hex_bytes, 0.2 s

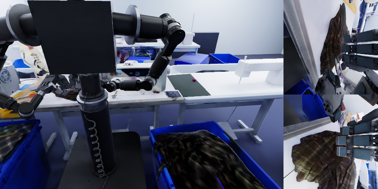R -498 530 1011, -31 94 -13, 43 1 -90, 15, tips -113 -69 127, -99 -99 124, -66 -106 121, -44 -124 114. L -542 525 989, 43 85 32, -43 -12 89, 48, tips -110 61 134, -113 118 134, -87 136 133, -65 156 126. Camera 621, 0 49 87, 100 0 0

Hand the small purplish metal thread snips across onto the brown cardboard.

800800800800800800E018008008008008008008008008008008008008038068047FE8107E595F800800800800800800800800800800800800
